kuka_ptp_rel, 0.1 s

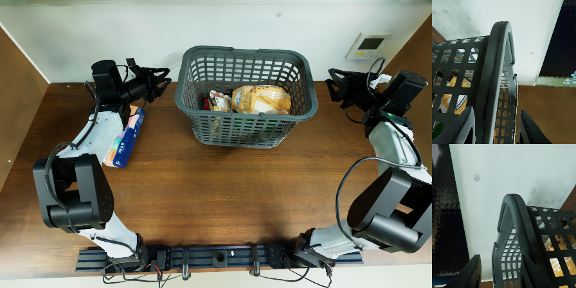R joints -28 95 73 3 -50 74, 476 -345 317, 90 40 -19, -15 -13 -98, 33. L joints 4 102 75 13 48 -78, 511 163 292, 71 -69 -15, 12 -10 99, 33. Camera -18 27 802, 48 -2 -88, -2 -100 2

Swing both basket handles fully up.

R: PTP_REL {A1 -0.06, A2 0.42, A3 -0.64, A4 1.59, A5 -0.66, A6 0.47}
R: GRIP(31.8)
L: GRIP(32.4)
